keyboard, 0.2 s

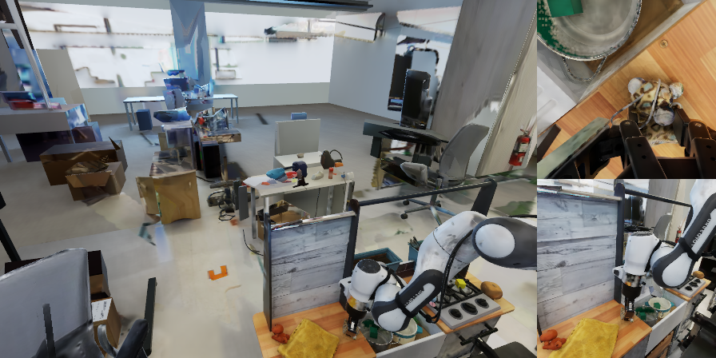R 320 950 677, -3 100 6, -41 4 -91, 35. Camera 972, 0 41 91, 100 0 0

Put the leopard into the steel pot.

> d16 r26 s2 e3 j1 x35
